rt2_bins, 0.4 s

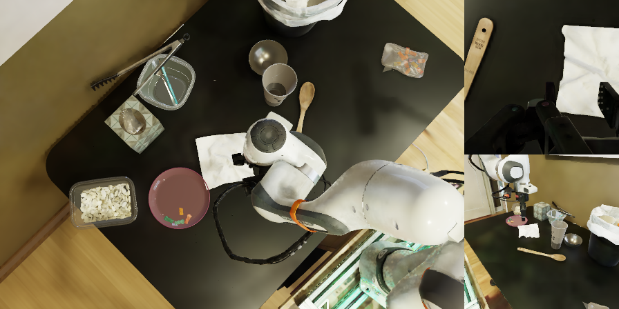R 461 72 170, 1 0 -100, 51 86 0, 41. Camera 386 238 1326, 11 -11 -99, -67 -74 0

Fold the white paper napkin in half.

0 130 131 115 128 130 125 135
